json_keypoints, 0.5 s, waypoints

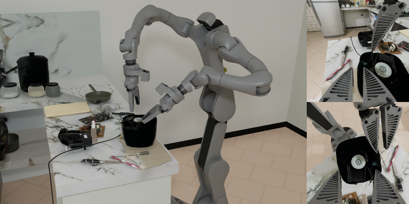R 466 85 231, -7 0 -100, 58 82 -4, 96. L 445 193 191, 73 -22 -64, -28 -96 0, 27. Camera 960 1750 887, -32 -88 -34, -94 34 0
{"right": {"points": [474.7, 85.0, 350.2, 433.2, 37.8, 232.8, 499.7, 132.1, 228.2]}, "left": {"points": [357.2, 219.3, 268.4, 438.7, 171.0, 191.1, 451.8, 215.9, 191.0]}}

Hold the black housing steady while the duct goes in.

{"right": {"points": [471.7, 86.2, 350.4, 428.1, 38.6, 233.3, 496.1, 134.8, 228.3]}, "left": {"points": [350.1, 220.9, 278.3, 431.7, 172.4, 201.0, 444.9, 218.7, 200.9]}}
